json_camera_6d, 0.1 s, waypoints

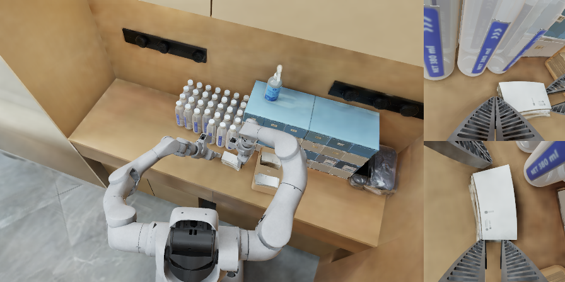R 170 140 1496, -2 53 85, 57 -69 45, 26. L 45 83 1530, 58 17 80, 75 27 -60, 0. Camera 1351, 3 -54 -84
{"right": {"position": [0.170, 0.140, 1.496], "rotation": [-0.820, -0.494, 0.291, 0.572, -0.687, 0.447], "gripper": 0.026}, "left": {"position": [0.045, 0.083, 1.530], "rotation": [0.318, -0.948, -0.031, 0.752, 0.272, -0.601], "gripper": 0.000}}

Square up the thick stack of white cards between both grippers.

{"right": {"position": [0.167, 0.141, 1.498], "rotation": [-0.825, -0.487, 0.287, 0.565, -0.690, 0.453], "gripper": 0.027}, "left": {"position": [0.045, 0.083, 1.531], "rotation": [0.315, -0.949, -0.032, 0.759, 0.271, -0.592], "gripper": 0.000}}
